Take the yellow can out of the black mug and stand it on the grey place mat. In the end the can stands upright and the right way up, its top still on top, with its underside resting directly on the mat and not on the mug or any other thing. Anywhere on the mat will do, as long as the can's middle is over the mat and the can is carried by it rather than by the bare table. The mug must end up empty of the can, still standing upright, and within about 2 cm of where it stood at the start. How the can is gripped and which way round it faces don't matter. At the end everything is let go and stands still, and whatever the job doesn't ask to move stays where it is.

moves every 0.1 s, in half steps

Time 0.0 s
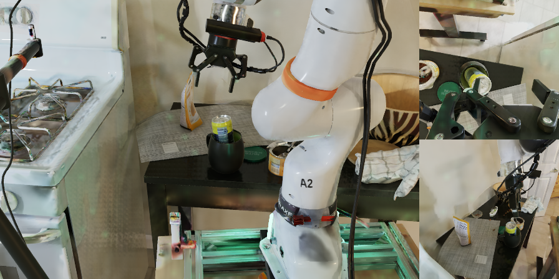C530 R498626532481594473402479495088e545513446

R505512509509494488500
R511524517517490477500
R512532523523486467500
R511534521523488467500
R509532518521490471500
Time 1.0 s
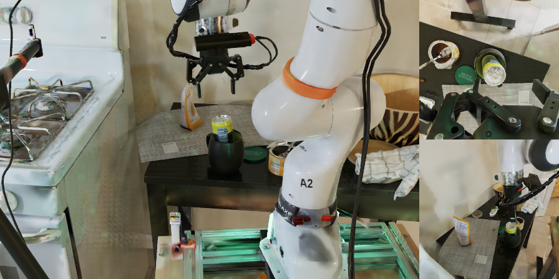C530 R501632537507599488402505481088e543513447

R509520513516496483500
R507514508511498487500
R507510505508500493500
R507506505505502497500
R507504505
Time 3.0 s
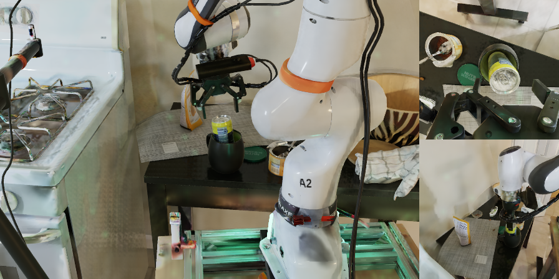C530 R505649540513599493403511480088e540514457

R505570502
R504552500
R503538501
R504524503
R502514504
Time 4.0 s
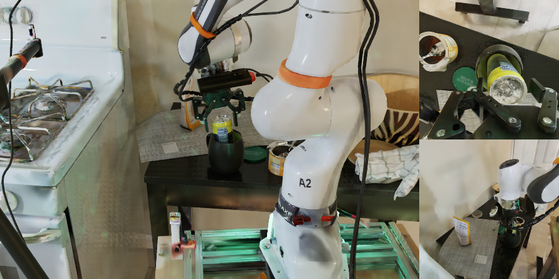C530 R505658540513599493403511480079e539516464

R504506503
R501506502500500500491
hold
R498500501500498500460
R498498501500498500460
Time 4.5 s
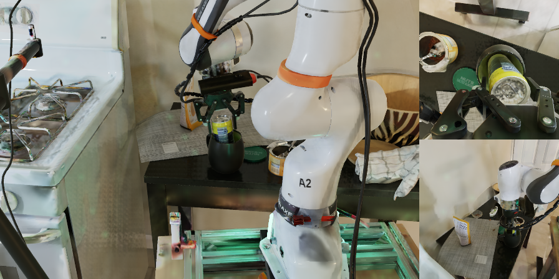C530 R506659540512599492402511481063e539516465

R498498501500500500460
R498498501500500500460
R498498501500500500460
R498498501500500500460
hold
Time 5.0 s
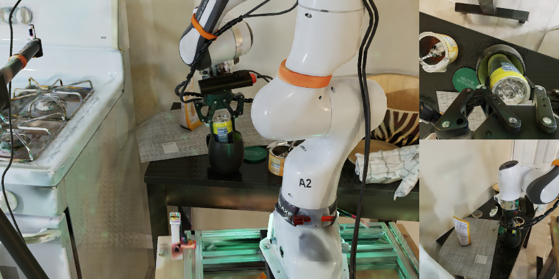C530 R506659540512599492402511481058e539516464

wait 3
R500482500
R500466500
R502438499
R504412498
R503390494
R502378492
R501376488
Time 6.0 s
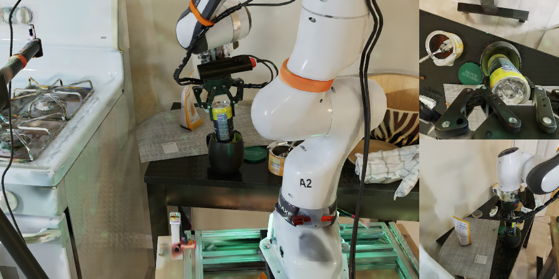C530 R506647542513599493403512481058e540514457

R500378487
R500386487
R500392487
R500420487
R500448487
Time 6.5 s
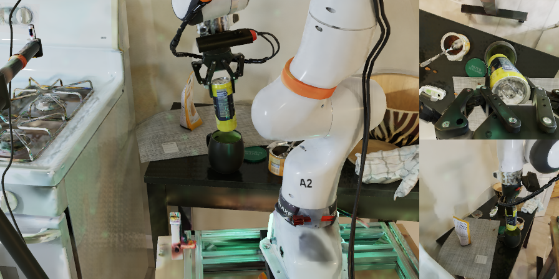C530 R505630542514599495403512481058e543513447

R500470487495500503490
R500482487494500501490
R500484487494500501490
R498484488495500503490
R498486492
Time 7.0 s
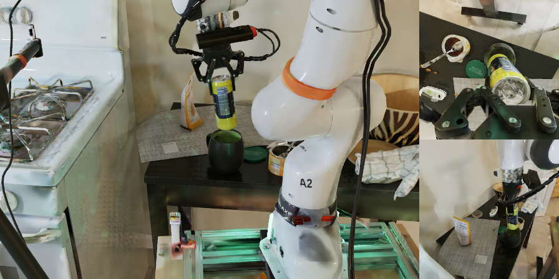C530 R505629541513599493403512480058e543513446

R500488496
R503492496
R502496499
hold
hold
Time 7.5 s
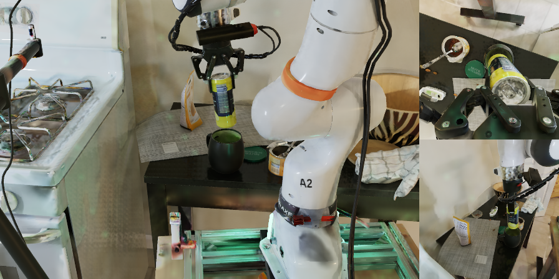C530 R505627540512599492403511480058e543513445

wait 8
R494506523501500502490
R486510546503500505490
R476512574506500511490
R466516598508498514490
R463518604508498514490
R461526609509500516490
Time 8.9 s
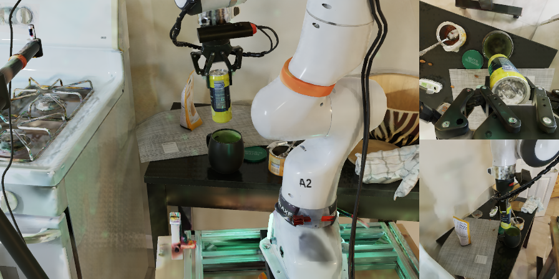C530 R503628550507600495402506481058e542514452

R460534610509500516490
R458538611509500518490
R465532587507500512490
R468544579507500512490
R468556576507498512490
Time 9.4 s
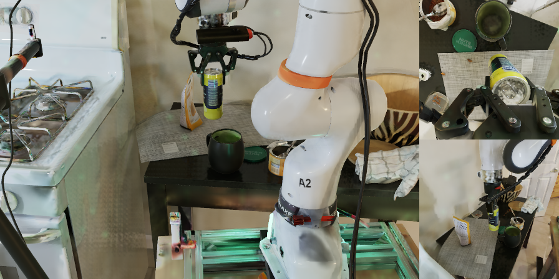C530 R498634565499600499402499481058e540516465

R468568579508498511490
R474556562507498508490
R476570552504500507490
R480578543
R481584540
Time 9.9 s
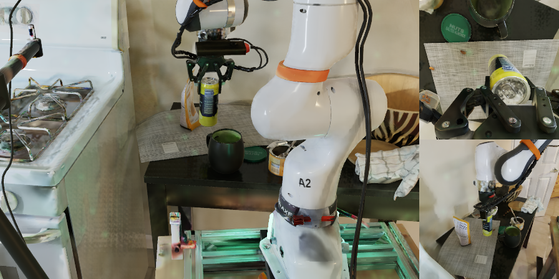C530 R496645572495600501402496481058e538520476

R484572534
R486566528
R487556523
R490548519
R491544516505498497490
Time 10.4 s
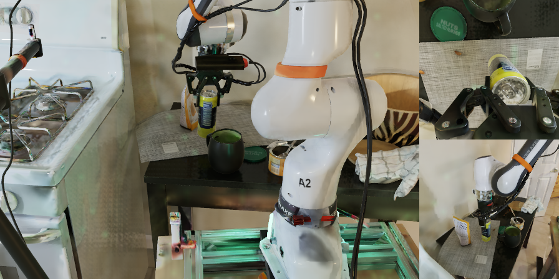C530 R495655574494600500402494482058e537523484

R492538515505496497490
R492532515505498497490
R491528516506498499490
R490526515506498499490
R491528514505498497490
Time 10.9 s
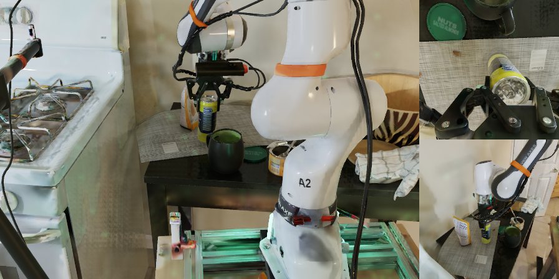C530 R495660575494600500402494482058e536525486

R491528512
R491524512
R491518512
R491512512
R491510512
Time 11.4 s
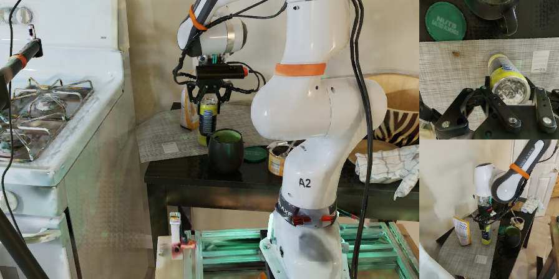C530 R495662575494600500402494481058e536526488

R491508512
R491510512
R491510509
R492508507
R495506503
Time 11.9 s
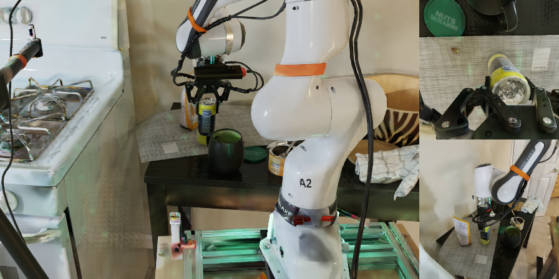C530 R494662576495600502402496480058e535526488

R498506501
R500506500
R502506499
R502506499
R502506499
R502504499
R502504499
R502504499
R502504499
R502504499
R502502499500500500530
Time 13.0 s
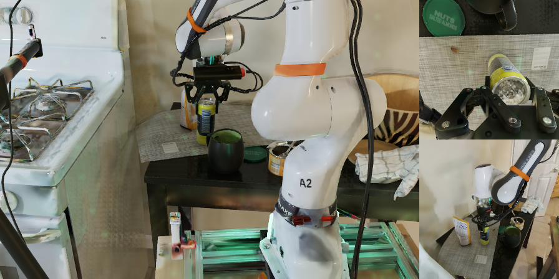C530 R494662576495600503402496481058e535526489

R502500499500500500530
R502496499500500500530
R501492497498500501523
R503466496500500500513
R503444496
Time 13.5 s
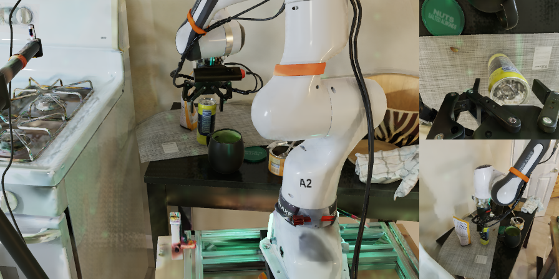C530 R494663577495600503402496481088e535526488

R505406493
R509376484
R513358477
R513352470
R511390467494500501500
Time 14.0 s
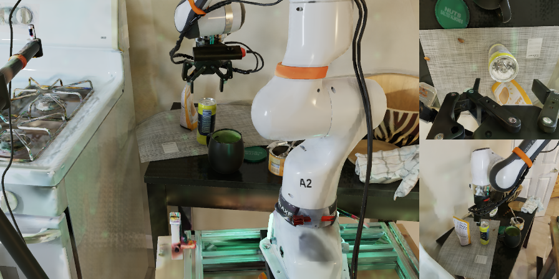C530 R494646580496600506402497481087e537522481

R509428466492498502500
R507464467492498502500
R506482469492496502500
R504486470492496502500
R504486470492496502500
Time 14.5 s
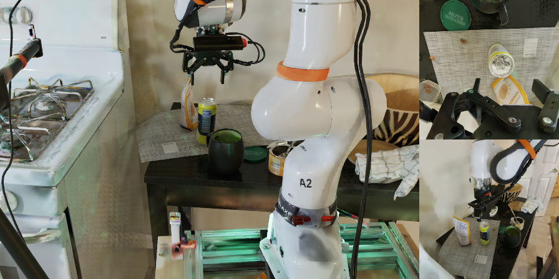C530 R494641578496600505402496482087e538520477

R505484475494496501500
R503484480
R502488487
R501494490
R502500495
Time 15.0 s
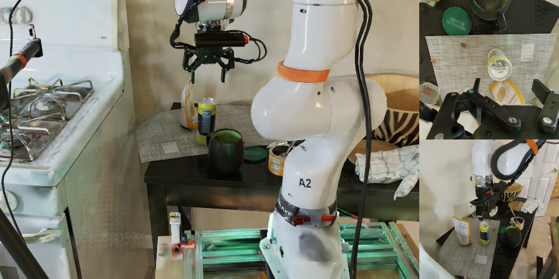C530 R495638576495600502402496480087e538519475

R501504497
R501504502
R500502504
R498502505
R498502505
R498502505
R498502505
R498502505
R498502505
R498502505
R498502505
R498502505
R498502505
R498502505
R497502504
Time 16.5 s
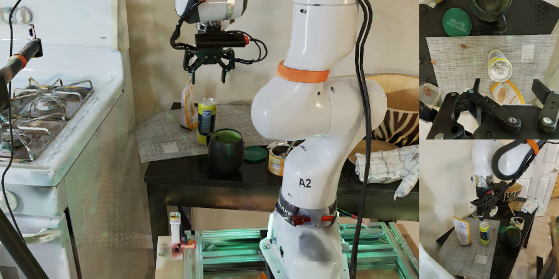C530 R495639575495600502402496480087e538519475

R497502504
hold
hold
hold
hold
hold
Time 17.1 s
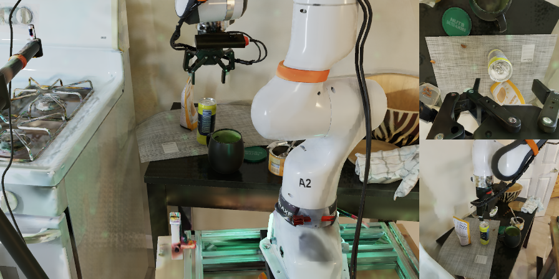C530 R495639575495600503402496480087e538519475

hold
hold
hold
hold
hold
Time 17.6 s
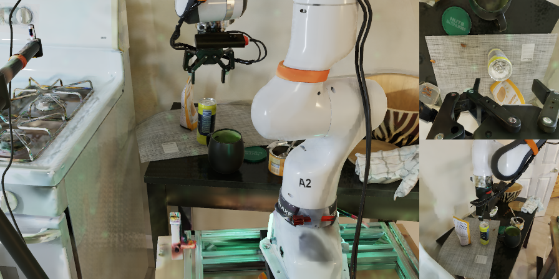C530 R495639576495600503402496480087e538519475

hold
hold
hold
hold
hold
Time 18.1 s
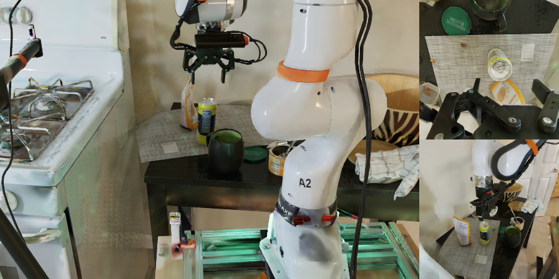C530 R495639576495600503402496480087e538519475

done
